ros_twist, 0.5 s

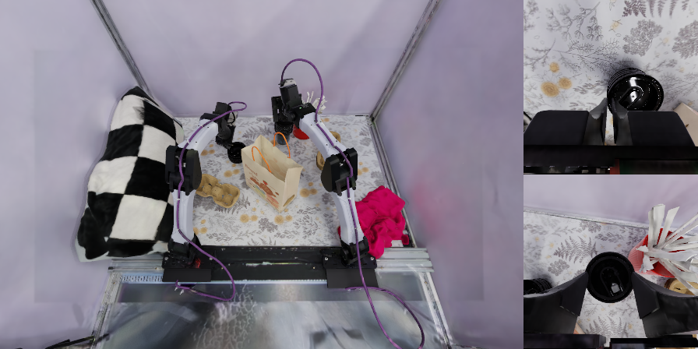R 583 -77 196, 81 11 -58, 15 -99 1, 69. L 500 183 78, 42 -10 -90, -23 -97 0, 8. Camera -184 4 957, 51 2 -86, 1 -100 -2

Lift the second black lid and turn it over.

right_twist: {linear: {x: -0.039, y: -0.017, z: 0.157}, angular: {x: 0.10, y: -0.23, z: 0.00}}
right_gripper: {position: 0.028}
left_twist: {linear: {x: -0.014, y: 0.091, z: 0.171}, angular: {x: -0.07, y: -0.35, z: 0.15}}
left_gripper: {position: 0.000}
